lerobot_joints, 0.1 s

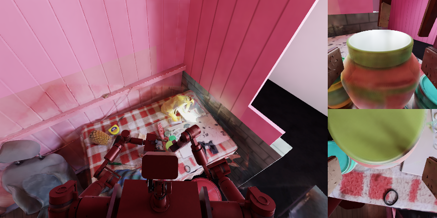R joints 159 -100 -114 -79 21 122 0, 416 -89 148, 17 12 -98, 59 -81 0, 74. L joints 32 98 -60 -42 -100 69 91, 452 -5 129, -8 -99 -13, -100 8 -1, 74. Camera -80 -17 1224, 63 2 -78, 3 -100 0
{"right_j1.pos": 159.0, "right_j2.pos": -100.0, "right_j3.pos": -113.8, "right_j4.pos": -78.6, "right_j5.pos": 20.8, "right_j6.pos": 121.5, "right_j7.pos": 0.0, "right_grip.pos": 100, "left_j1.pos": 31.9, "left_j2.pos": 97.6, "left_j3.pos": -60.1, "left_j4.pos": -41.9, "left_j5.pos": -100.1, "left_j6.pos": 69.4, "left_j7.pos": 91.1, "left_grip.pos": 100}

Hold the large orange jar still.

{"right_j1.pos": 158.7, "right_j2.pos": -99.9, "right_j3.pos": -114.3, "right_j4.pos": -78.3, "right_j5.pos": 20.6, "right_j6.pos": 120.8, "right_j7.pos": -0.2, "right_grip.pos": 100, "left_j1.pos": 31.6, "left_j2.pos": 98.4, "left_j3.pos": -60.6, "left_j4.pos": -40.1, "left_j5.pos": -100.6, "left_j6.pos": 69.4, "left_j7.pos": 92.8, "left_grip.pos": 100}
